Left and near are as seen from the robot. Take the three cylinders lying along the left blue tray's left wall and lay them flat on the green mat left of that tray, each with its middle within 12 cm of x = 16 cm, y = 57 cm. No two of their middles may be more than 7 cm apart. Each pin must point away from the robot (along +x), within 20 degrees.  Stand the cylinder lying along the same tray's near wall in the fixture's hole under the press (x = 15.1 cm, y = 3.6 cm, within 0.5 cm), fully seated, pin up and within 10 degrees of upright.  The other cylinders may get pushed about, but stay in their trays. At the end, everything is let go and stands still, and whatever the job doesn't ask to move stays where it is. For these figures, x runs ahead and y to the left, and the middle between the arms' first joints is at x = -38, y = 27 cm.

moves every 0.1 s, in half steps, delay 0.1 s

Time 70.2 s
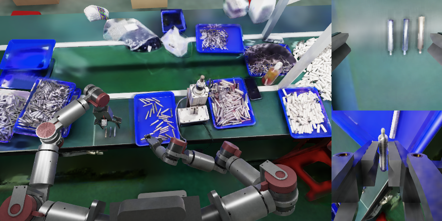C566 R474815344463576553539564434009e568769297 L424816360507599485400507499081e384719320

hold
R508502505502498496492e502502500
R527502522513496491492e512506501
R553500544523492482492e528514502
R580498564534490472492e540520501
R603492573540488465492e552524498
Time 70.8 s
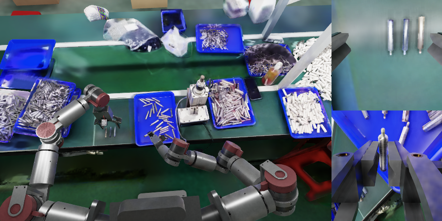C566 R481814351467572561549568446009e572771297 L424816360507599485400507499081e384719320

R619484572547486455492e562528496
R632474569550486449492e571526493
R636464559548486445492e575526489
R637456545546490443492e579524485
R630446531544490443492e579520483
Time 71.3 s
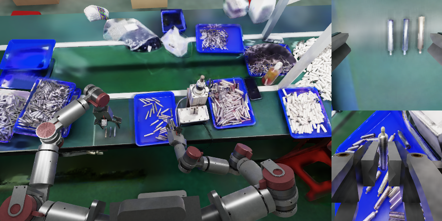C566 R516804370487547587586550486009e590777295 L424816360507599485400507499081e384719320

R619442516540492445492e579516481
R608442505535494450492e573512481
R592446496531496456492e565508482
R575454491525498464492e555504484
R553464490516498473492e539502487
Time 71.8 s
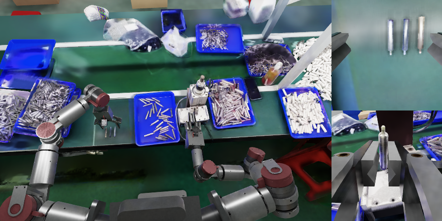C566 R541789371497521598600509502009e606780291 L424816360507599485400507499081e384719320

R533480492509500485492e525500492
R514494497504500494492e510500497
hold
hold
hold
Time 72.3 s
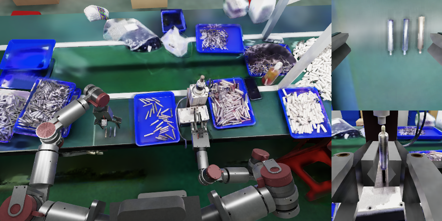C566 R546787370498517599600502502009e610780290 L424816360507599485400507499081e384719320

hold
R499504512e500498506
R500514532496500498492e503494516
R501516538e503492518
R502506522e503496510
R502500506
hold
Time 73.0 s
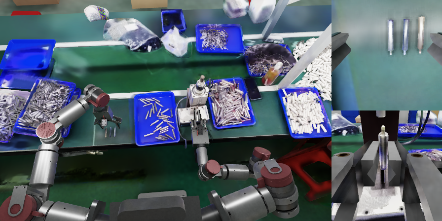C566 R546790375498519598600501502009e611779292 L424816360507599485400507499081e384719320

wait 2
R499500508
R497498514
R497496516
R499498516502500502492e499508482
R499498512e500510474
